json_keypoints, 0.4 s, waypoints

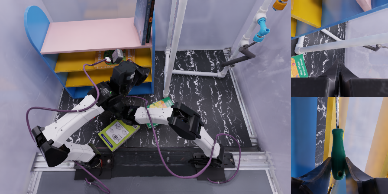R 332 218 179, 80 54 -24, 21 13 97, 24. L 310 27 362, 89 -34 -30, 5 -60 80, 0. Camera -181 18 963, 51 2 -86, 0 -100 -3
{"right": {"points": [235.6, 152.9, 208.0, 327.7, 215.1, 157.8, 336.7, 220.7, 200.3]}, "left": {"points": [202.5, 67.4, 398.0, 310.0, 21.2, 369.8, 309.1, 33.1, 353.8]}}

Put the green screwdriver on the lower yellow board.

{"right": {"points": [266.8, 156.5, 213.7, 361.1, 221.3, 176.2, 365.2, 223.5, 195.6]}, "left": {"points": [202.4, 67.4, 398.1, 310.0, 21.2, 369.9, 309.1, 33.1, 353.9]}}
